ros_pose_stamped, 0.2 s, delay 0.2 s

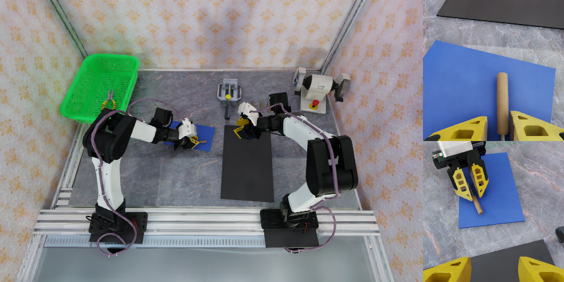R 320 -136 135, 25 80 -55, 95 -32 -3, 31. L 332 33 15, 7 -84 -54, -100 -8 0, 13. Camera -187 -30 928, 49 0 -87, -2 -100 -1
right_pose: {position: {x: 0.3200, y: -0.1358, z: 0.1346}, orientation: {x: -0.719, y: -0.507, z: -0.379, w: 0.287}}
right_gripper: {position: 0.0308}
left_pose: {position: {x: 0.3322, y: 0.0328, z: 0.0153}, orientation: {x: 0.646, y: -0.594, z: 0.354, w: 0.324}}
left_gripper: {position: 0.0132}

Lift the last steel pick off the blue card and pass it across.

right_pose: {position: {x: 0.3198, y: -0.1359, z: 0.1345}, orientation: {x: -0.719, y: -0.507, z: -0.379, w: 0.287}}
right_gripper: {position: 0.0312}
left_pose: {position: {x: 0.3320, y: 0.0325, z: 0.0151}, orientation: {x: 0.646, y: -0.594, z: 0.354, w: 0.324}}
left_gripper: {position: 0.0000}
